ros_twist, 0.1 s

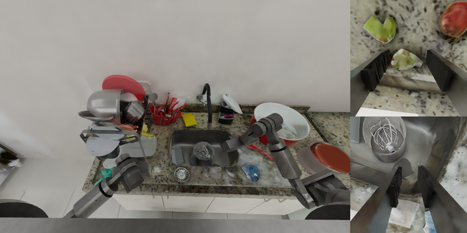R 515 -309 71, 25 8 -97, 32 -95 0, 22. L 375 209 14, 15 3 -99, 15 -99 0, 50. Base. Camera 62 1 846, 68 0 -74, 1 -100 0

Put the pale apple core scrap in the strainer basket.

right_twist: {linear: {x: 0.000, y: 0.000, z: 0.000}, angular: {x: 0.00, y: 0.00, z: 0.00}}
right_gripper: {position: 0.022}
left_twist: {linear: {x: 0.000, y: 0.000, z: 0.000}, angular: {x: 0.00, y: 0.00, z: 0.00}}
left_gripper: {position: 0.043}
cmd_vel: {linear: {x: 0.000, y: 0.000}, angular: {z: 0.00}}
